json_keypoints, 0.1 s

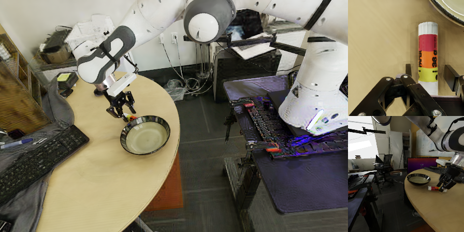R 643 -208 27, -30 20 -93, 57 82 -1, 53. Camera 432 450 634, 1 -71 -70, -99 9 -11
{"arm": {"points": [679.3, -231.6, 138.8, 622.0, -237.9, 27.4, 663.9, -177.7, 26.5]}}

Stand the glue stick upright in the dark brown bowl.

{"arm": {"points": [680.9, -230.9, 137.7, 627.5, -237.0, 25.0, 666.1, -179.8, 24.7]}}
